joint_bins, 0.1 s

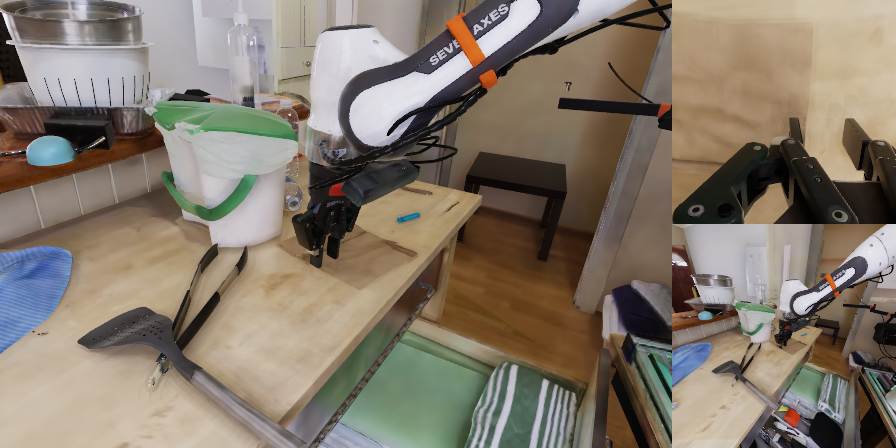R joints -4 18 -3 -112 0 135 18, 626 -71 39, 7 -2 -100, 43 90 1, 38. Camera 443 521 401, 24 -86 -44, -96 -29 3

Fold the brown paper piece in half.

128 129 128 129 128 129 129 111
